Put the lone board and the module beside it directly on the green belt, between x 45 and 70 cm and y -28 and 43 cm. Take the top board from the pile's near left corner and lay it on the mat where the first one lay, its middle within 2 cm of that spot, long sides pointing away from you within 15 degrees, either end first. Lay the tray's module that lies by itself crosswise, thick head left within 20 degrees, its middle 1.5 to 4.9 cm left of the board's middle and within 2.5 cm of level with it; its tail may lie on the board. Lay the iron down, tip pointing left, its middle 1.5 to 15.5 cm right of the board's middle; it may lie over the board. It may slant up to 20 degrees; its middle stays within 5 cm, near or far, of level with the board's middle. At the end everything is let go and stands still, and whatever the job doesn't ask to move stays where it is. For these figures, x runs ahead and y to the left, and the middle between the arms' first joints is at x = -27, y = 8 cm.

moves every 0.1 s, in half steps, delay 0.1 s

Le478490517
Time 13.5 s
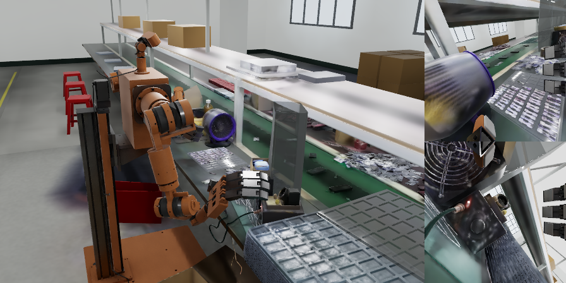C520 R540679595588533535463501593114e456679563 L476677803587536534545469417121e396663808

Le458478535
Le453470541
Le456466540
Le458462539
Le460458540
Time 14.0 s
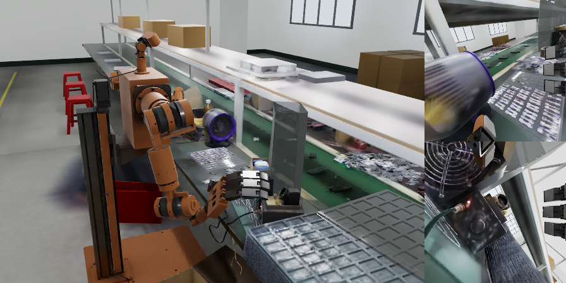C520 R540679595588533534463502593114e456679563 L476677803587535534545469417121e387656816

Le456448545
Le455438549
Le456430551
L497504501e460424551
L497504503e463420548
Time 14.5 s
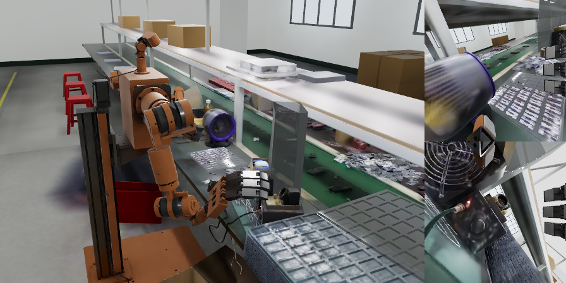C520 R540679595588533534463501593114e456679563 L476677802587535534545469416121e380646824

L497504503e468414547
L498502506e473410545
L497502507e479406541
L494504509e484428530
L494504510
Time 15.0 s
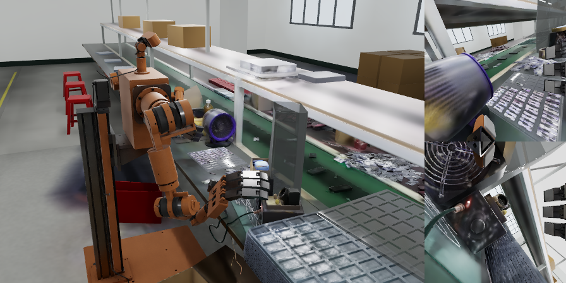C520 R540679595588533534463501593114e456679563 L477676801588535532544468416121e375632832

L495506507
L496504505
L497504503
L496506500
L496504499
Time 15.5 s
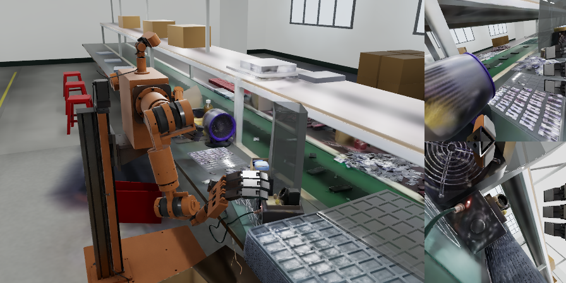C520 R540679595588533534463501593114e456679563 L476676802587535534545468416121e374628834

hold
hold
hold
hold
hold
